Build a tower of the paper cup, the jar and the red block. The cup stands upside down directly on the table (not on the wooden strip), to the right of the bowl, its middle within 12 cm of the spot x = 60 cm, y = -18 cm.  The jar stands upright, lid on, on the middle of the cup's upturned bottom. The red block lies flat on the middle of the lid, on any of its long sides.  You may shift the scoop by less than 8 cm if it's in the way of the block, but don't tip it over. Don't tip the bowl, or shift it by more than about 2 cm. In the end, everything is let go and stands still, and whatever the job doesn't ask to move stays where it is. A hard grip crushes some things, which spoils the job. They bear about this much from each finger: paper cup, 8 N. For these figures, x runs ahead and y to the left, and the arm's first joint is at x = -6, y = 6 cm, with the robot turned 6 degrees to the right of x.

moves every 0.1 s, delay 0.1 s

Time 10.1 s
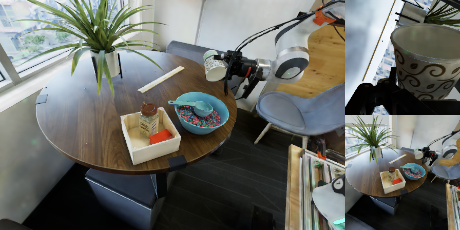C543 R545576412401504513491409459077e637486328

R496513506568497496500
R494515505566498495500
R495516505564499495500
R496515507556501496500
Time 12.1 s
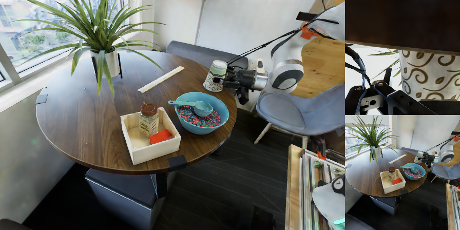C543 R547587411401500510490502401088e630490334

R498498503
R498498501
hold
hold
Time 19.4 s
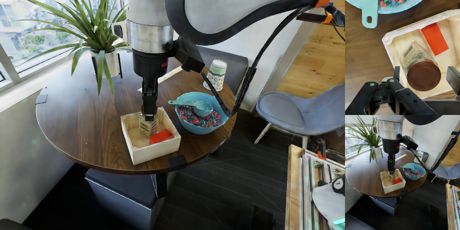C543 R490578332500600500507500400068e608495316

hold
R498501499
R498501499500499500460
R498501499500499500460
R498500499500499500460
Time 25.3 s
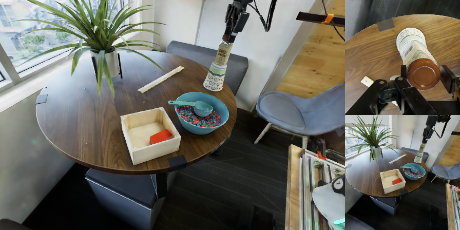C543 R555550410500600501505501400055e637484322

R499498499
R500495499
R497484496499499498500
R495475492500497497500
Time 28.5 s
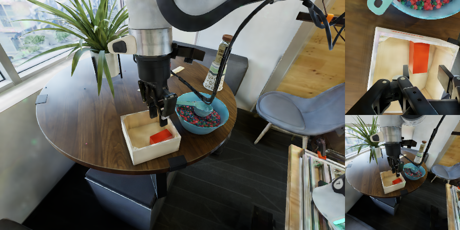C543 R497582327513598483558479421046e606499322

R503498499
R503498500
R502498501
hold
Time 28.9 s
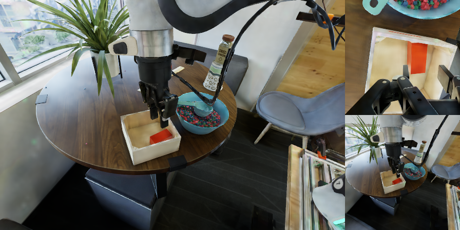C543 R498582326513598483558479421046e606498322

hold
hold
R499501502
hold
hold
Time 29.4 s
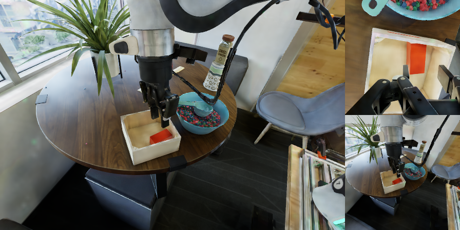C543 R498582327513598483558479421046e607498322

hold
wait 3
R499504499
R500508498
R501518497
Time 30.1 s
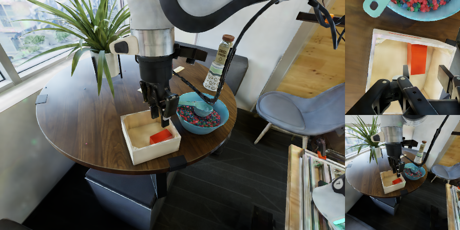C543 R498582327513598483557479421046e607498322

R503527495
R504531495
R504532495
R504530495
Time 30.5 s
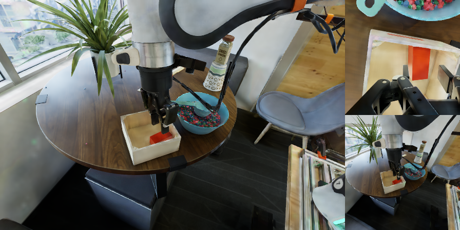C543 R498588326512598483557479421046e607498322

R504527495
R503521496
R502516497
R501509498
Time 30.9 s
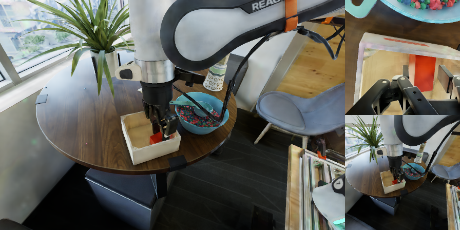C543 R500596324513598483557479421046e606499322

R500505499
R499503500
R499502500
R499502500
R499502500
R499502500
R499502500
hold
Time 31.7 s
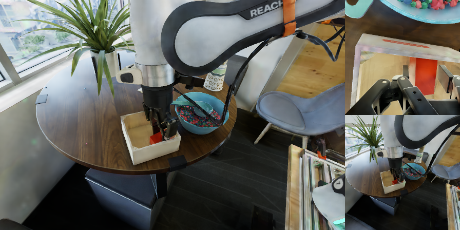C543 R500597324513598483557479421046e606499322

hold
hold
hold
hold
R500499501501500500460
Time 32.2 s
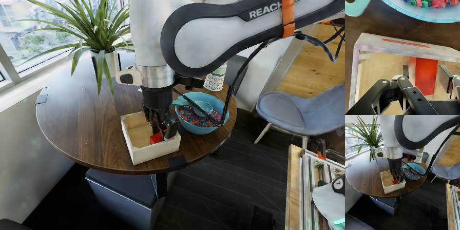C543 R500598324513598483557479421046e606499322

R500499501501500500460
R500499501501500500460
R500499501500500500466
R500499501500500500467
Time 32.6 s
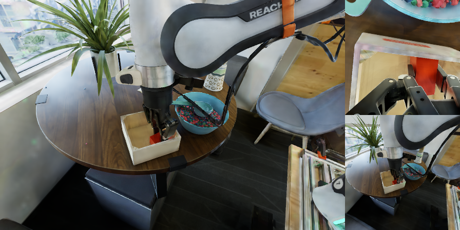C543 R500598324513598483558479421033e606499322

R500498501500500500467
R498494500
R496490500
R493475499
R490461499
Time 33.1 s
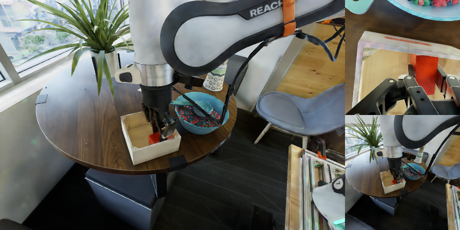C543 R499596324512598483558480421033e606499322

R490444499500502499490
R490433501500503500490
R495425509499507501490
R500421518499509502490
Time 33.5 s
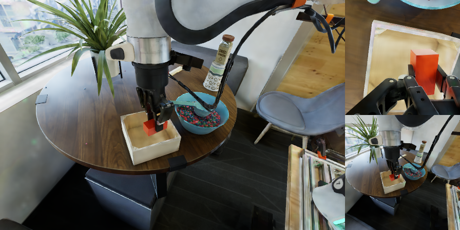C543 R495582325510598484557481420032e606498321

R512425530498511502490
R523431539497512502490
R534441547496512502490
R542449551495511501490
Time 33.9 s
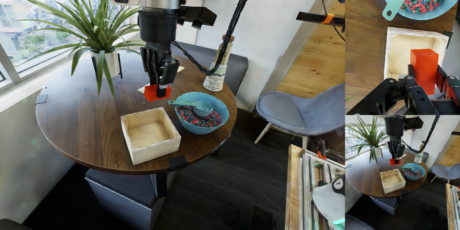C543 R496561335504599486550485415032e610496321

R548456554495510500490
R552461555495508500490
R554466555495507500490
R554470554495506500490
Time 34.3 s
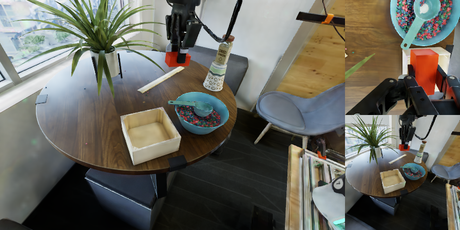C543 R508547355501599485540485409032e618491323

R556474554495506499490
R557477554495506499490
R556481554495506499490
R555483554495506499490
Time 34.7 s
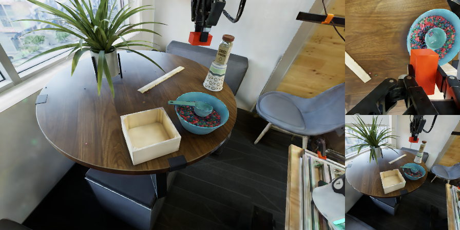C543 R524540375501599484531485406032e624489326

R554487554495507499490
R553489554495507499490
R552494553495508498490
R551499553495509498490
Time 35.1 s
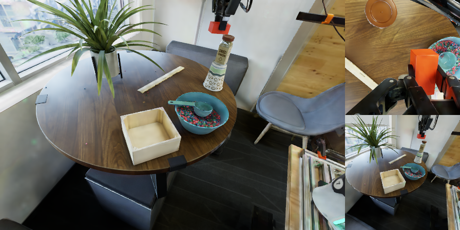C543 R541537394502599484522484404032e628489329

R539507543495507498490
R528513533495505498490
R514516516495502499490
R504517505496500500490
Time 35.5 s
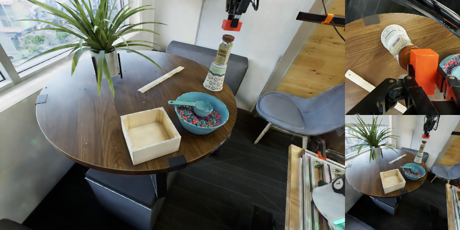C543 R554539409503598482512482402032e630490334

R499512498497498501490
R498508496498498501490
R499505496498498502490
R499504496498498502490
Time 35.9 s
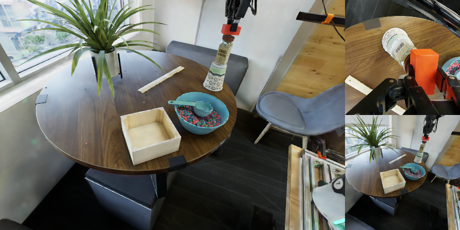C543 R555542410504598481511480403032e629491335

R499503496498498502490
R499503496498498502490
R498502497498498502490
R498502497
R498502497
R498502497
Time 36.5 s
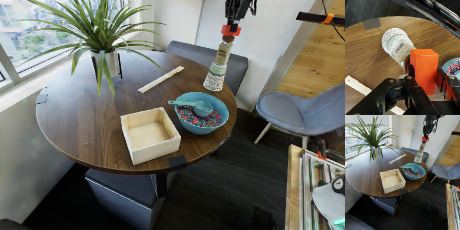C543 R555542410504598480512480403032e629491335

R499501498
hold
hold
hold
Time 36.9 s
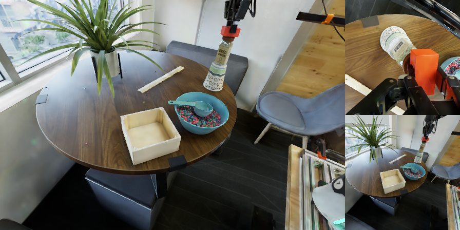C543 R555543409503598479513478403032e629491335

hold
hold
R500499499501500500524
R501499499501500500524
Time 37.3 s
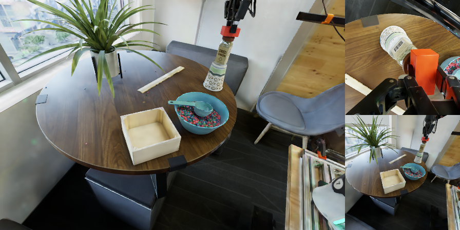C543 R555543409503598479513478403032e629491335

R501498499500500500524
R501499499500500499517
R501495499500500499508
R501491499
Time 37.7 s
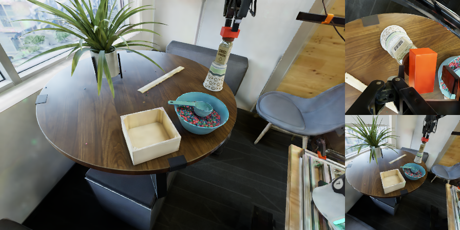C543 R555542409502598479513479403056e630491335

R501479496
R500468493
R497460481500501499531
R494457470500501499531
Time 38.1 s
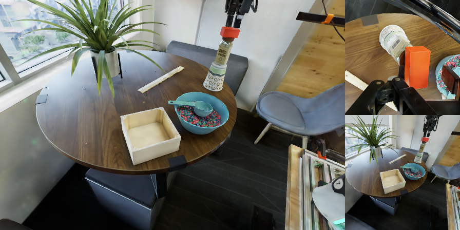C543 R555538408502598480514479403057e630490334

R492460458499502498529
R490464449499502498520
R492473456499502498510
R494481465499502498500
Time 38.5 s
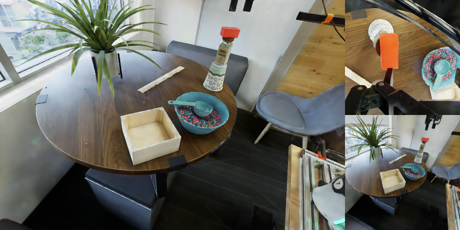C543 R552526397502598480515480403087e631488330

R499491479499502498500
R501498489498503498500
R502502494498503498500
R502503496498503498500
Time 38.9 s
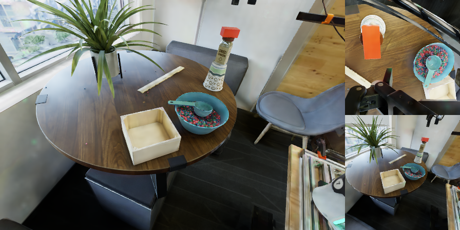C543 R551522391501598481516481403088e632487327

R502502497498503498500
R502501497499503498500
R501500498499502498500
hold
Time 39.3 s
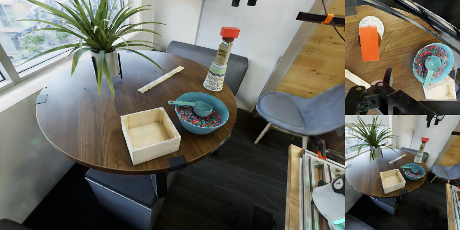C543 R551523390502598480514480403088e632487327

hold
hold
hold
R499499501
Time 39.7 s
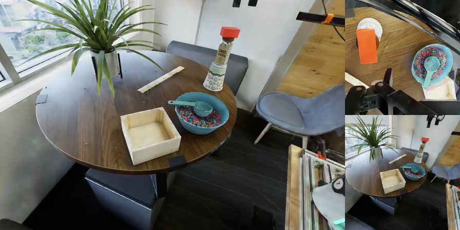C543 R552523390503598479513479403088e632487327

R499499502
R499499502
R499499502
R499500502
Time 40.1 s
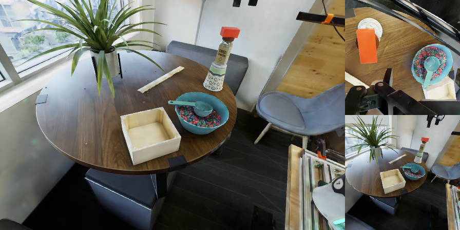C543 R552523390503598479513479403088e632487327

R499500501
R499501501
hold
hold
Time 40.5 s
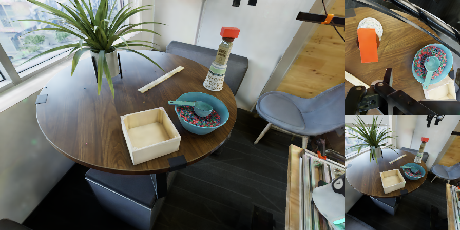C543 R551523390503598479513479403088e631487327

hold
hold
hold
hold
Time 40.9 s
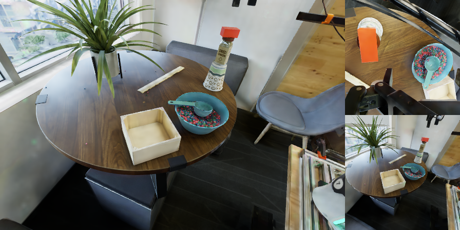C543 R551523390503598479513479403088e631487328

hold
hold
hold
hold
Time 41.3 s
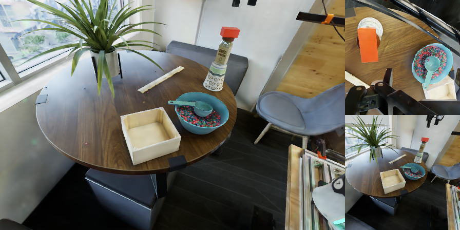C543 R551523390503598479513479403088e631487328

hold
hold
hold
hold
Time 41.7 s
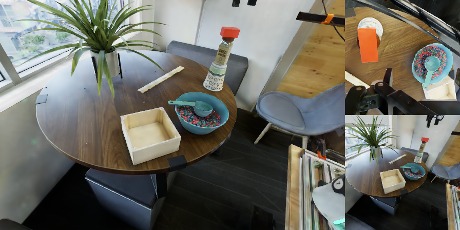C543 R551523390503598479513479403088e631487328

done
